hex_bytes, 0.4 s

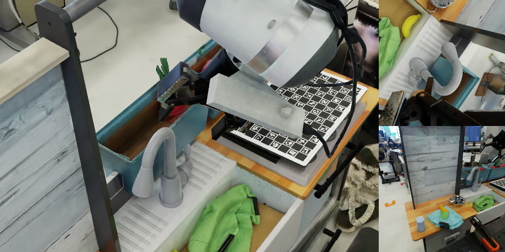R -4 617 628, -50 86 8, -86 -50 -7, 85. Camera 916, 0 70 72, 100 0 0

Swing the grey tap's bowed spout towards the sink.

78E7BDB728067DA852000
